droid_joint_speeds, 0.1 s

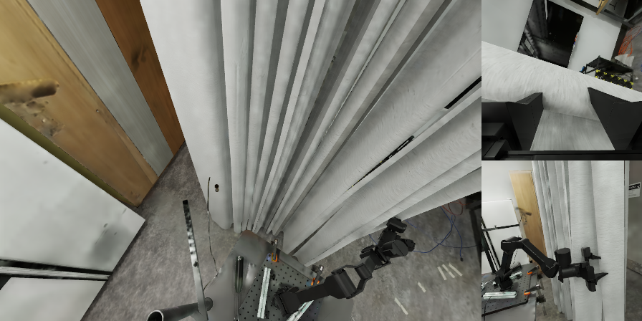R joints -34 126 80 44 -26 70, 550 -278 198, 99 -14 -3, -8 -33 -94, 63. Camera -38 193 1127, 43 28 -86, 54 -84 0

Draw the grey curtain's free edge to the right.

[-0.06, 0.11, 0.22, -0.13, 0.00, -0.04, 0.33]
